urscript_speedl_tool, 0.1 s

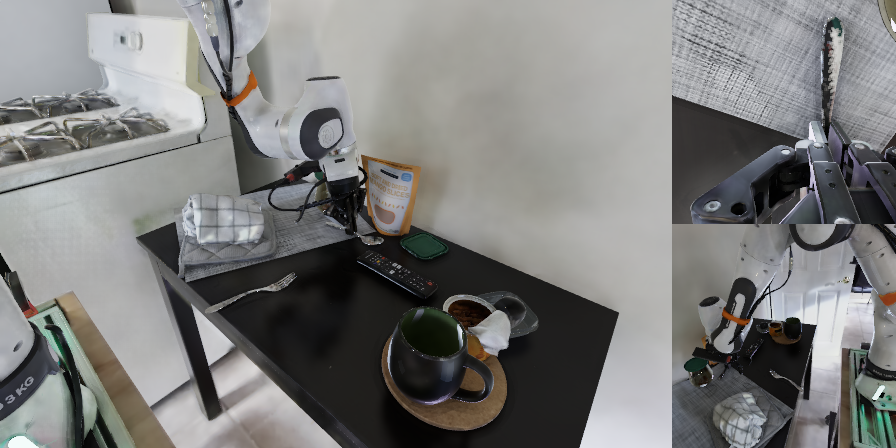R 40 460 711, 18 98 1, 63 -12 77, 6. Camera 480, 1 53 85, 100 -1 0

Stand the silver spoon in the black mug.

speedl(in_tool([-0.009, -0.024, -0.100, 0.01, 0.02, -0.02]), a=5)
rq_move(255)
